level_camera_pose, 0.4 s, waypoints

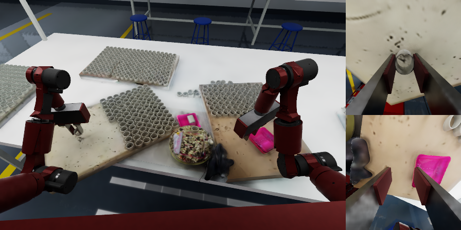R 307 542 382, 12 99 7, 86 -14 49, 35. L -422 587 431, 0 100 0, 100 0 9, 26. Base. Head -3 48. Camera 673, 0 75 67, 100 0 0
R577636345512599507586486549035 L395647358500600500600500509026 B500500500 E500500

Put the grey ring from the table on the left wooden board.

L395648358500600501600500509020 E501499
